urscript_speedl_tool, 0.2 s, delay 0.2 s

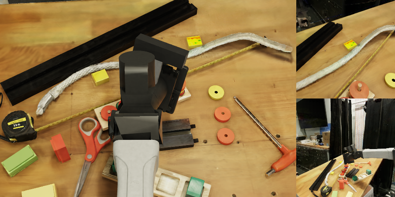R 27 702 463, 32 47 82, 92 5 -39, 48. Camera 777, 0 85 53, 100 0 0

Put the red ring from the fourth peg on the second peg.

speedl(in_tool([-0.031, 0.000, 0.017, 0.01, -0.05, -0.03]), a=5)
rq_move(88)
